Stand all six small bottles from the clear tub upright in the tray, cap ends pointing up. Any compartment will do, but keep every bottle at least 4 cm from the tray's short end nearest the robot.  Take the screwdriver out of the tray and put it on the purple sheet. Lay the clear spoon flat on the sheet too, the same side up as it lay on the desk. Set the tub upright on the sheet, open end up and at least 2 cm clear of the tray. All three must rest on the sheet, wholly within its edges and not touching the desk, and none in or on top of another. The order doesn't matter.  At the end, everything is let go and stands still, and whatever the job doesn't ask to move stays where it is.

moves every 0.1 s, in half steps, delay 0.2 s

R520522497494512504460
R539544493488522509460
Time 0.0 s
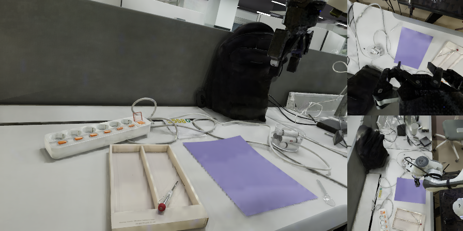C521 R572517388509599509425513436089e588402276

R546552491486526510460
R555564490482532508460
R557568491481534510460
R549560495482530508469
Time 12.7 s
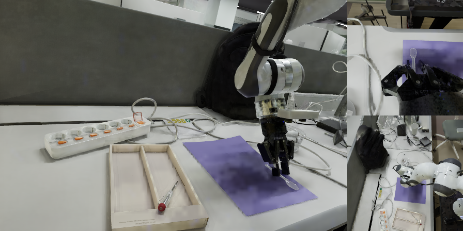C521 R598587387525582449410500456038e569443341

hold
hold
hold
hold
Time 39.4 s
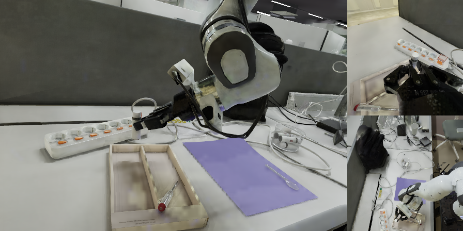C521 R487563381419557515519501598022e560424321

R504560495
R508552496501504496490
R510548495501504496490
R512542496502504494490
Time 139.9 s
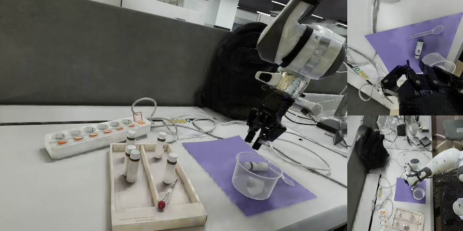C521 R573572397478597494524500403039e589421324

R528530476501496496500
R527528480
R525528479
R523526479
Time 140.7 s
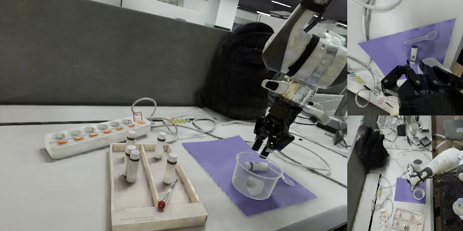C521 R578575393480598495522500402039e590421324

R508518490
R508518490
R506518489
R505516491
R502510494
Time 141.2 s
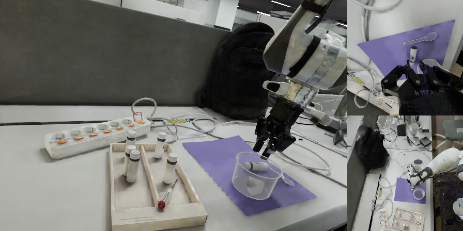C521 R579576393480598495523500403039e591422324

R499504497
hold
hold
hold
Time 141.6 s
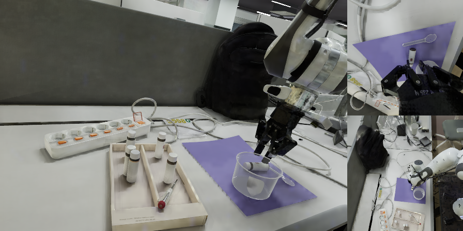C521 R580578392480598495525500403039e592422325

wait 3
R499512502500504500500
R496524505
R495536502
R495546502
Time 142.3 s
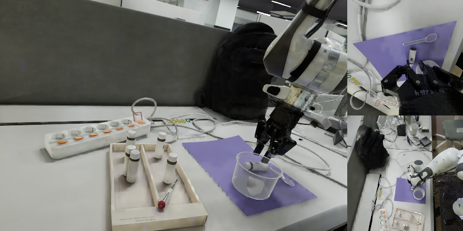C521 R579578392480598495525500403039e592423326

R494546504
R493542506
R493530512501502498500
R493522519502502494500
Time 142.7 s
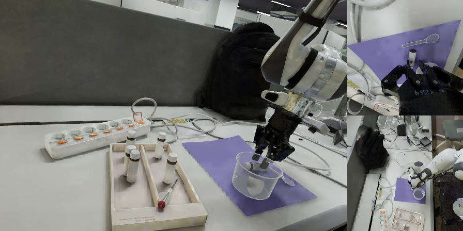C521 R580582391481598495524500403039e592425328

R490514526503502486500
R491512531504502478500
R488510538507502470500
R487510542509504465500
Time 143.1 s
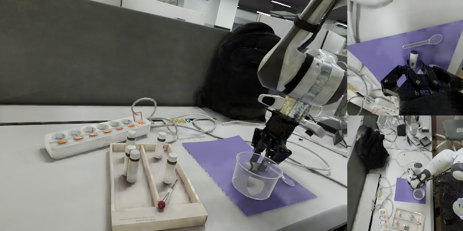C521 R579585392483599496525501403039e590427330

R485508546509504459500
R488506551511504453500
R489506553512504449500
R490504556516504446500
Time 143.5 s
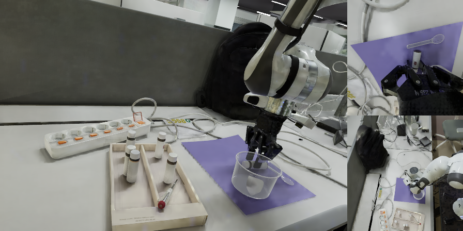C521 R578585396497600499525500403039e580427331

R493504555516504446500
R498504552515504448500
R502504546511504457500
R508502543511504457500
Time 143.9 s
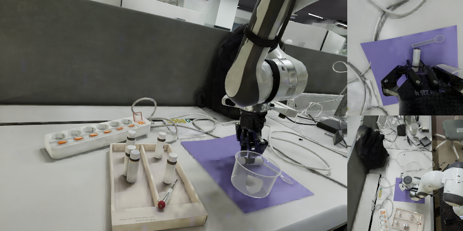C521 R575585401524597506525500403039e557432328

R510498542512504455500
R512494538512504462500
R504494536514504456500e407570470
R502492535514504450500
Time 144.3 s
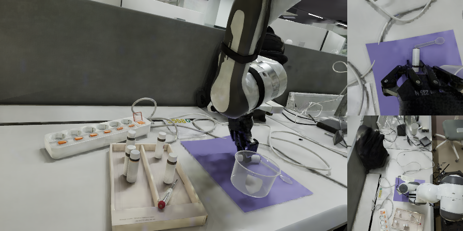C521 R574586404542590510525499403039e542439325

R502490535515504448500
R498490535517502447500
R498492535517500453500
R498492533518500458500
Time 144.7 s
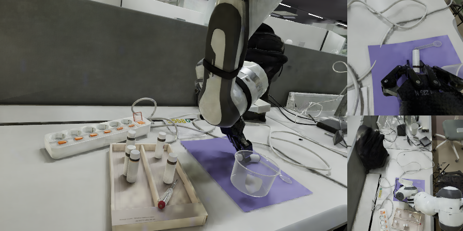C521 R575586405559580513524497403039e530447320

R499490532515500471500
R499490532511500481500
R500490530509502488500
R499492527507502492500
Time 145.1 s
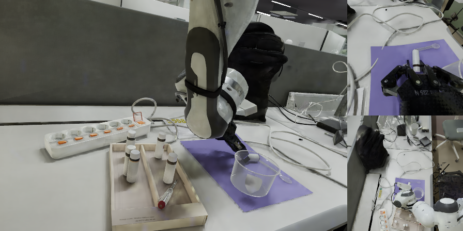C521 R575587406572568516525497403039e521456316

R497492525508502495500
R496492522508502496500
R496492518506502496500
R496492511
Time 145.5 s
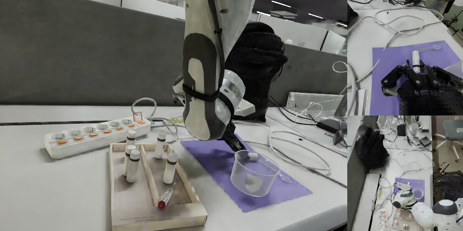C521 R575586408573566518524499403039e520459315

R496494505
R497494501
R499496497
R500496496
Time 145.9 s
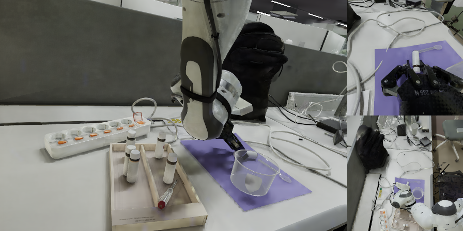C521 R575586410574564518524500403039e520460315

R500498494
R500498494
R500498494
R502498494
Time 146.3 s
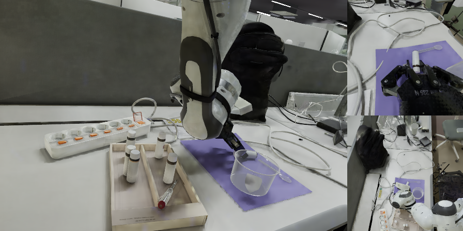C521 R574586410575564519524500403039e520460315

R502500494
R502500494
R501500496
hold
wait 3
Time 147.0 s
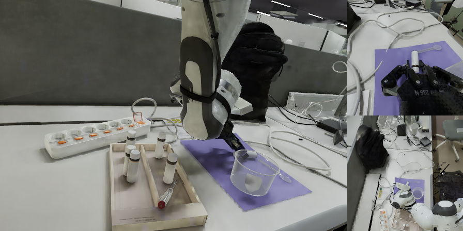C521 R575586410575564518524500403039e520461315

R498502499
R498506499
R498508499
R498510499
R498512499
R498514499
R497514501
R497514501
R497514501
R497514501
R497514501
R497514501
R499512504
R500508504
R500506504
R500506504
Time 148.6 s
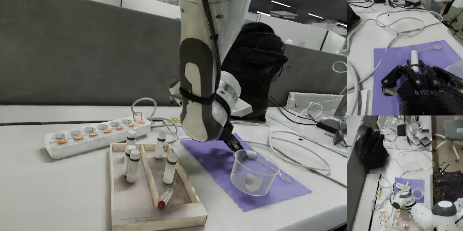C521 R575587409575564518524500403039e519461315

R500506504
R500506504
R499506504
R499506504
R500506500
R501506496
R503506491
R506506485
R508506479
R509506476
R512506473
R514506469
R512504468
R512504468
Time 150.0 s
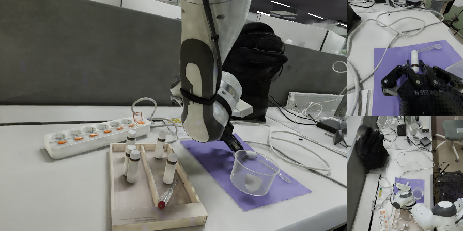C521 R575587409574564519524501403039e519461315

R512498468
R512492468
R512492468
R512492468
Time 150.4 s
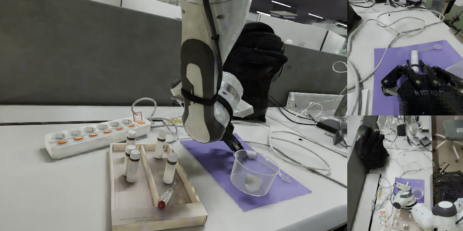C521 R575587409574564520525501403039e519461314

R511492470
R509492469
R508492471
R508492471
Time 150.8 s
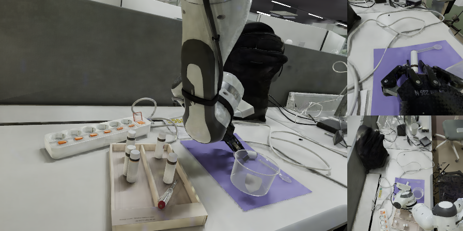C521 R575587409574564520525501403039e519461314

R508492471
R508492471
R510496467
R511500464
R511500464
R514500461
R516500457
R517500455
R518500451
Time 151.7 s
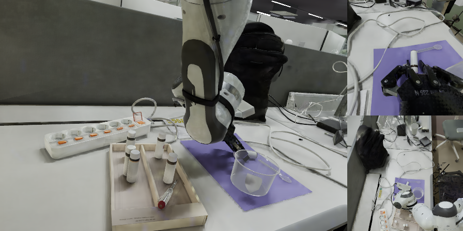C521 R575587409574564520525502403039e519461314

R515500454
R514500456
R511500459
R510500461
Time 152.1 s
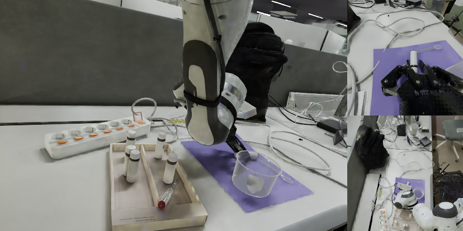C521 R576587408574564521525502403039e518461313

R510500461
R509500463
R509500463
R509500463
R509500459
R511500453
R510500448
R511500447
R509500448
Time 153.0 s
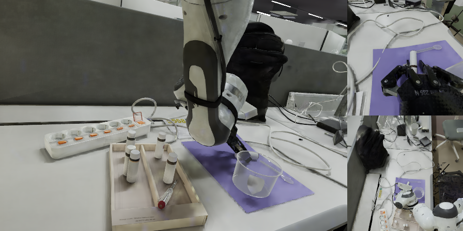C521 R577587407574564520525502403039e518460313

R507500451
R502500467
R499500478
R499500485
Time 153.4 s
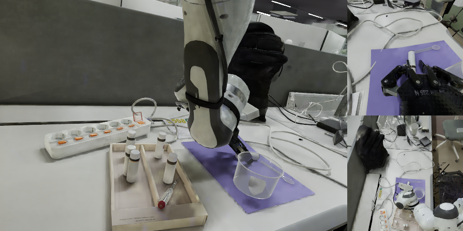C521 R578587405575564520525502403039e518460312

R497500490
R495500496
R495498502
R493498506
R493494506
R492492504
R493492502
R492492497
